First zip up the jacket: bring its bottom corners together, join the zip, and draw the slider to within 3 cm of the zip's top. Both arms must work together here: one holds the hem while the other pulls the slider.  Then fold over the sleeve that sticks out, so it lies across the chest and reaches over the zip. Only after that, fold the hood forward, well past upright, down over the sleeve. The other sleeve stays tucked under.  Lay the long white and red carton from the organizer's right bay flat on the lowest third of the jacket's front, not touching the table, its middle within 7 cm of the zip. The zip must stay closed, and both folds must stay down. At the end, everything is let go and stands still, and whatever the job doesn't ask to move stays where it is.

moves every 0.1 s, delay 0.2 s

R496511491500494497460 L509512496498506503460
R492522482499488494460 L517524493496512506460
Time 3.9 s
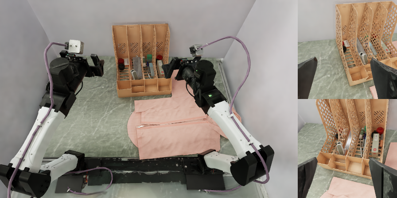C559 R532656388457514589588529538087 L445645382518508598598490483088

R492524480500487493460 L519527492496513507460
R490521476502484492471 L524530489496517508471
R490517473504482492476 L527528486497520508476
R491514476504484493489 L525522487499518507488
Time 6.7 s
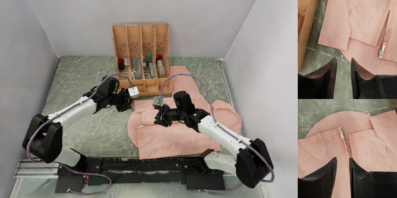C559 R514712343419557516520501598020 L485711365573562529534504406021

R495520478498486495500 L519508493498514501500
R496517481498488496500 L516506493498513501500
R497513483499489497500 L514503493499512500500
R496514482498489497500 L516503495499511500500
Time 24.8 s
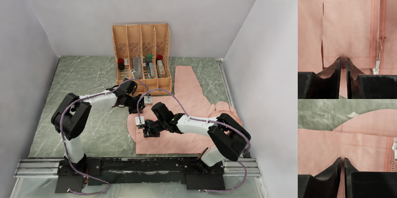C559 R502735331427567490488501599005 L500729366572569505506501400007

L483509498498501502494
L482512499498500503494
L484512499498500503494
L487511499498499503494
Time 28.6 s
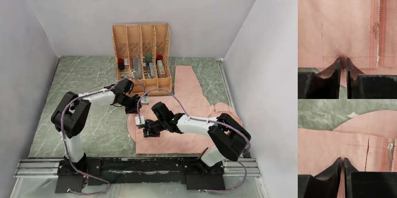C559 R502734331427567490488501599005 L495732367570571502505498400007

R499499497 L526493504503503496494
R498499497 L525494503502503496494
R498500497 L522494502502502496494
R498500498 L519494500502501496494
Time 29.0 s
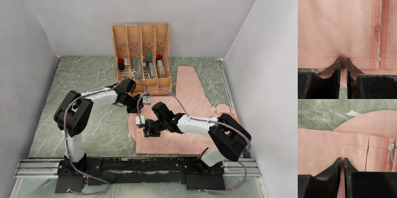C559 R503735332427568491489502599005 L497732368569572501504498400007

R498500498 L515494499502500496494
R498500498 L514494498502499496494
R498500498 L513494497501498496494
R498500498 L512494496501497496494
R498500498 L512494495501497495494
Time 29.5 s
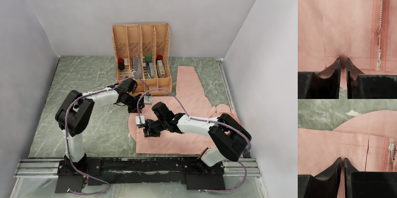C559 R503735332427568491489502599005 L498732368569572501503499400007

R498500498 L512494496501498495494
R498500498 L513494496501499496494
R498500498 L513494496500499496494
R498500498 L513494496500499496494
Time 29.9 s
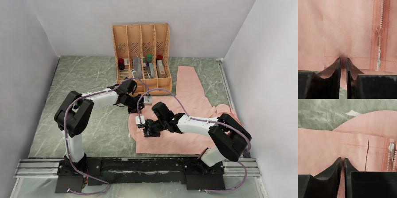C559 R503735332427568491489502599005 L498732368569572503504500400007

R498500498 L512494497500499495494
R499500498 L512494497501501495494
R499500498 L512494497501501495494
L512494497501502495494
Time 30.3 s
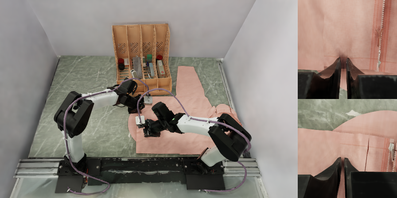C559 R503735332427568491489502599005 L498732368569573504507499400007

R499500498 L512494497501502496494
R499500499 L512494497500502496494
L512494497501502496494
L512494497501502496494
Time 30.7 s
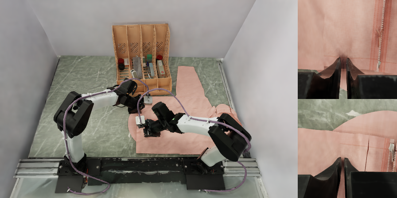C559 R503735332427568491489502599005 L498732368569572505507499400007

L512494497501502496494
L512494497501502496494
L512494497501503495494
L512494497501503495494
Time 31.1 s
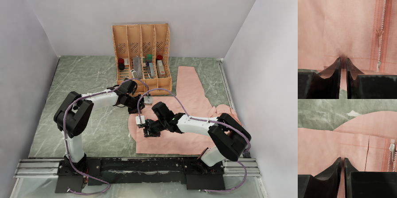C559 R503735331427568490489502599005 L498732368569573505507499400007

L512494497501503495494
L512494497501502495494
L511494498501502496494
L511494498500502496494
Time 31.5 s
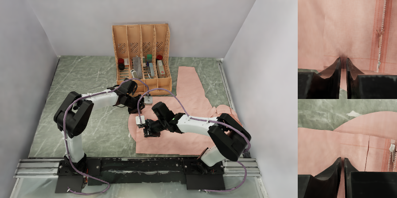C559 R502735331427567490488502599005 L498732367569573505507499400007

L510494498500502496494
L510494498501502496494
L510494498501503496494
L506493499501504496494
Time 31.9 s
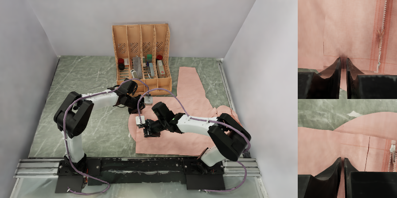C559 R502735331427567490488503599005 L499732367569572505507499400007

L502492500501505496494
R500499502 L498491502500506496495
R500499502 L495490502500507496495
R500499502 L495490502500507496494
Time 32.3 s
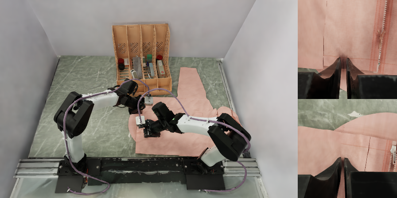C559 R502735331427567489488503599005 L499732367569572504507499400007

R501499503 L498489503500508496494
R501499503 L502489504500509496494
R501499503 L504489506500510496494
R501500503 L504492506499510496494
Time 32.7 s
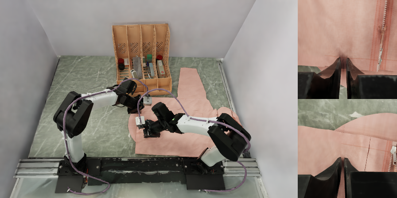C559 R502735330427567489487503599005 L498732367569572503504500400007

R500499503 L504495505499510496494
R500499503 L504494505499510496494
R500499502 L503494503499508496494
R500499502 L502493503499507496494
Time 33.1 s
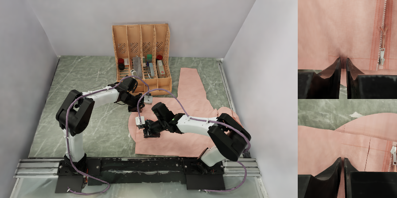C559 R502735330427567489487503599005 L499731369569572499498500400007

R500499502 L501493501499505496494
L501493501499505496494
L501493501499504496494
L501494501499504496494
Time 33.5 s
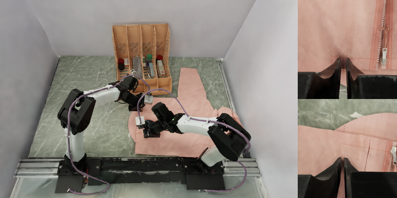C559 R502735330427567489487503599005 L499731370569572497495501400007

L501494500499503496494
L500496500499503497494
L500497500
hold
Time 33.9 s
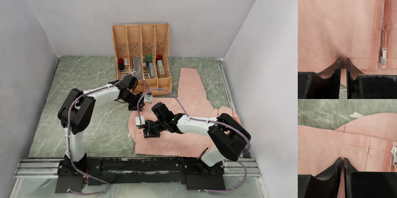C559 R502735330427567489487503599005 L499730370571571495493500400007

hold
hold
hold
L506500498500501500494
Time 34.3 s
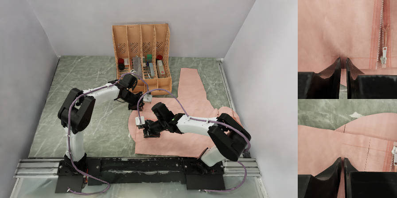C559 R502735330427567489487503599005 L500730370571570494491500400007

L513500497500502500494
L518500497500503500494
L521500497500503500494
L520500496500503500494
L516502494500500500494
L512505492500498500494
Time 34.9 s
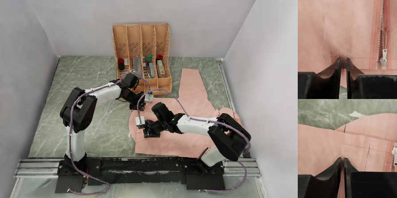C559 R502735331427568489488503599005 L502730370571570492489500401007

L509505491500496500494
L506506489500495501494
L504504488500494501494
L504500488500494501494
